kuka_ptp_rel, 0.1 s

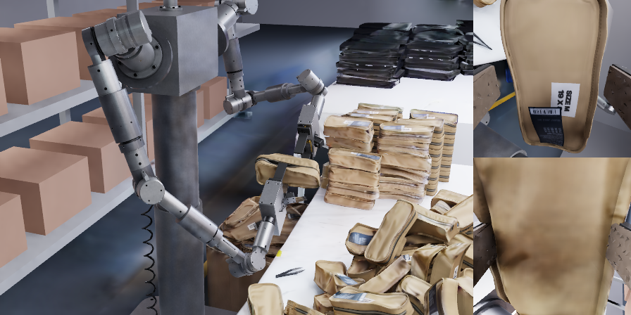R joints 115 -109 -108 -30 144 93 -49, 376 -10 285, 0 87 49, 0 49 -87, 72. L joints 76 108 -74 -102 -57 72 -34, 413 47 321, 0 -86 -50, -1 -50 86, 78. Torso joints 369. Base. Camera 761 -1522 911, -31 89 -34, 94 33 0

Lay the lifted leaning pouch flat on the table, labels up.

R: GRIP(32.7)
L: PTP_REL {A1 0.46, A2 0.32, A3 -0.01, A4 0.21, A5 -0.07, A6 -0.61, A7 0.44}
